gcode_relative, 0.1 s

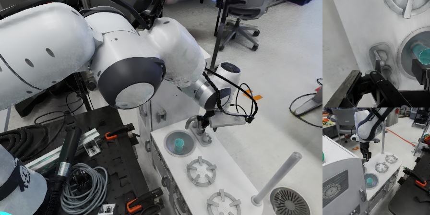R 691 117 140, -4 3 -100, -98 20 4, 52. Camera 281 -330 874, 26 65 -72, 93 -37 0

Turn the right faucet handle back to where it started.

G91 G1 X0.0 Y0.3 Z-1.2 A0.0 B-0.2 C-0.1 S51.8
